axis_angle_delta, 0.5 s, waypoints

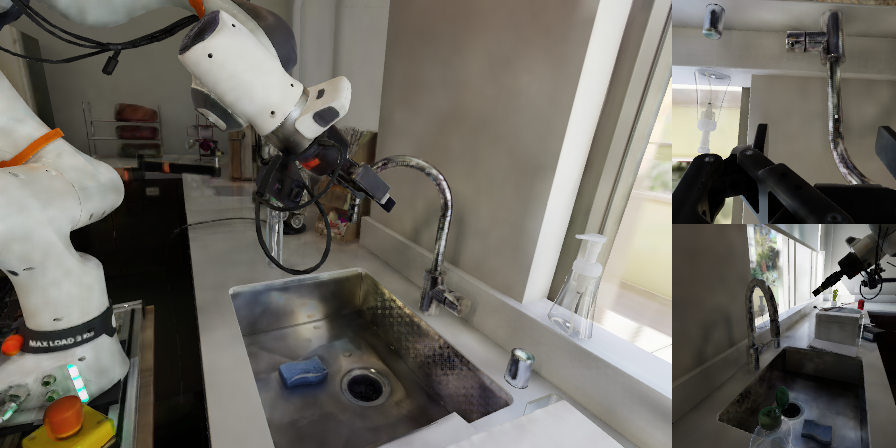R 480 -172 323, 78 1 -63, -1 100 0, 80. Camera 169 -626 455, 44 84 -31, 89 -45 6

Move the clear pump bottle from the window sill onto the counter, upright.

position: 19.3 -13.6 -3.8; rotation: -0.02 -0.30 -0.95 11.8; gripper: 8.5
